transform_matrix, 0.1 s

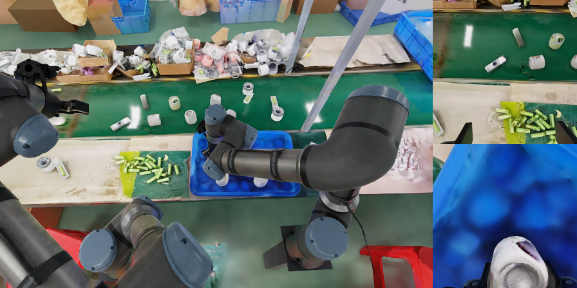R 392 -28 49, 0 0 -100, 50 -86 0, 57. L 370 413 426, 48 1 -88, 2 -100 0, 88. Camera -98 -22 975, 51 -1 -86, -5 -100 -2
right matrix: 0.863 0.505 -0.001 0.392 0.505 -0.863 -0.003 -0.028 -0.003 0.002 -1.000 0.049; gripper: 0.057
left matrix: 0.876 0.016 0.483 0.370 0.013 -1.000 0.011 0.413 0.483 -0.003 -0.876 0.426; gripper: 0.088

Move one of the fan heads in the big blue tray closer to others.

right matrix: 0.863 0.504 -0.002 0.392 0.505 -0.863 0.000 -0.027 -0.001 -0.001 -1.000 0.062; gripper: 0.039
